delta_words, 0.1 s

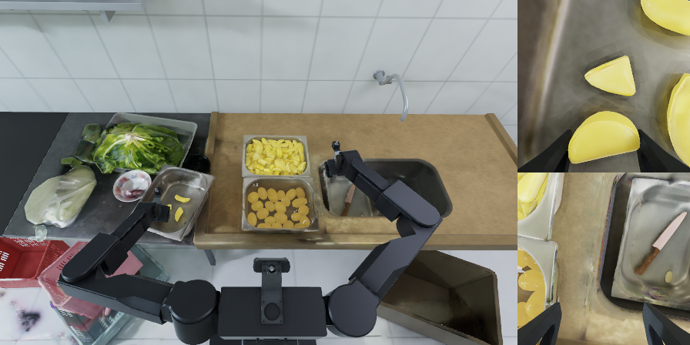R 337 980 666, -5 96 26, 99 1 16, 64. L -417 1129 531, 2 95 30, 100 0 -6, 51. Camera 1352, 1 83 56, 100 -1 0

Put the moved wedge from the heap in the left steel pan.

R right 0 tipaway 0 open 1 L right 5 down 5 away 6 cw 1 open 11
